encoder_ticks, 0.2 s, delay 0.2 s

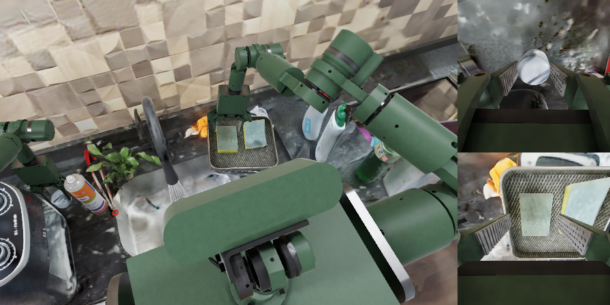R joints 10 117 55 46 51 60 11, 595 -164 119, 6 9 -99, -29 -95 -11, 79. L joints -10 76 63 -50 -140 63 -4, 594 452 37, -9 9 -99, -19 -98 -7, 53. Torso joints 344. Base. Camera 17 53 1031, 46 -18 -87, -36 -93 0
2159,3382,2677,2576,2626,2731,2169,79,1930,2915,2764,1478,450,2767,2003,53,344,0,0,2048

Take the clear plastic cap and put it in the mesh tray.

2159,3382,2677,2576,2626,2731,2169,80,1908,2912,2763,1464,450,2778,2000,42,344,0,0,2048
